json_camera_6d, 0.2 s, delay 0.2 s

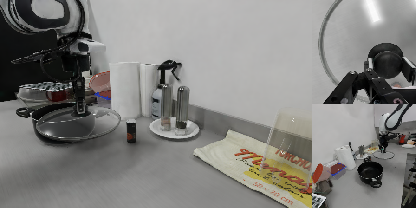R -234 12 610, -2 96 28, -39 -26 88, 47. Camera 399, 2 -95 -31
{"arm": {"position": [-0.234, 0.012, 0.610], "rotation": [-0.921, 0.089, -0.380, -0.389, -0.262, 0.883], "gripper": 0.047}}

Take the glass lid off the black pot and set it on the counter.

{"arm": {"position": [-0.217, 0.071, 0.596], "rotation": [-0.913, 0.104, -0.394, -0.406, -0.291, 0.866], "gripper": 0.006}}
